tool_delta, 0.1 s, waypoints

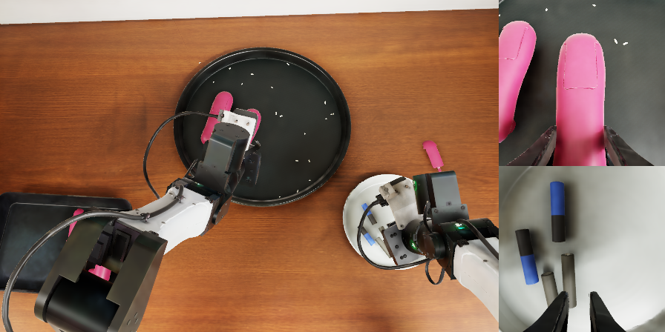R 241 880 216, -12 95 28, 91 -1 41, 15. L -44 861 383, 18 70 69, 97 0 -26, 31. Camera 925, -3 93 37, 100 3 0

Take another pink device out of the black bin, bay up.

R500500500500500500501 L521490530496507504488
